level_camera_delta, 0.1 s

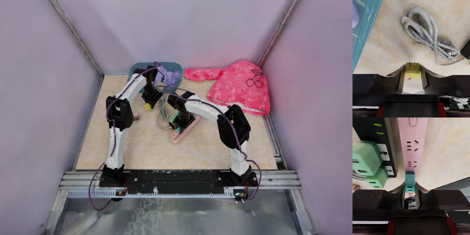R -4 793 367, 1 100 0, 72 0 -69, 27. L -190 800 548, 10 99 5, 69 -3 -72, 42. Camera 856, -3 87 49, 100 3 0

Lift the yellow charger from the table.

R500530502498499498486 L502477487496495495484
